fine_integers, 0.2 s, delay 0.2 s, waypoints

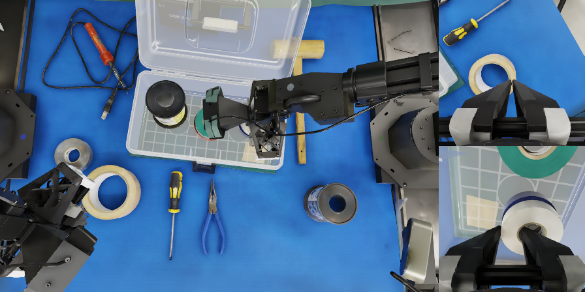R 20 -112 43, 0 -1 -100, 100 5 0, 23. L -171 199 175, -16 -25 -95, -82 57 -1, 0. Camera -136 3 669, 19 -5 -98, 1 -100 5
1956,-11161,4279,21556,22734,-44,2289,-17119,19881,17456,13285,-25432,2178,0

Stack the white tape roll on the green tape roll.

1930,-10999,6860,21706,22714,31,0,-17112,19906,17418,13302,-25455,2085,0
